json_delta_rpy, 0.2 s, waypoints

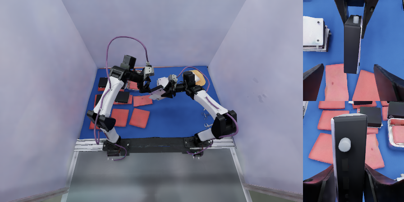R 300 -45 251, 3 98 -21, 100 -4 -3, 32. L 308 40 334, 5 -85 -53, -100 -5 -2, 78. Camera -140 45 955, 47 -1 -88, -4 -100 0

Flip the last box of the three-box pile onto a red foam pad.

{"right": {"position": {"x": 2.1, "y": 5.8, "z": 2.7}, "rotation": {"roll": -0.1, "pitch": -1.4, "yaw": 1.0}, "grip": 0.18}, "left": {"position": {"x": -7.6, "y": -4.6, "z": -6.4}, "rotation": {"roll": -0.8, "pitch": 2.4, "yaw": -2.6}, "grip": 0.91}}
